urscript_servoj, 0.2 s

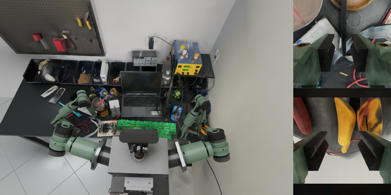R joints 127 -103 -56 -118 -73 140 -109, 259 -484 50, -32 -30 -90, 67 -74 0, 41. L joints 55 64 -65 -121 -58 125 -10, 351 409 50, 0 1 -100, -85 -53 0, 22. Camera -185 -22 1294, 50 0 -87, 3 -100 2
servoj([2.2190, -1.8021, -0.9688, -2.0511, -1.2767, 2.4493, -1.8992]) # right
rq_move(116) # right
servoj([0.9544, 1.1247, -1.1308, -2.1117, -1.0065, 2.1740, -0.1763]) # left
rq_move(181) # left

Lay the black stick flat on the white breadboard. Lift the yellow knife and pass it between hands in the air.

servoj([2.1841, -1.8018, -0.9467, -2.0640, -1.2458, 2.4326, -1.8976]) # right
rq_move(119) # right
servoj([0.9880, 1.1219, -1.1256, -2.1133, -0.9729, 2.1393, -0.1465]) # left
rq_move(182) # left
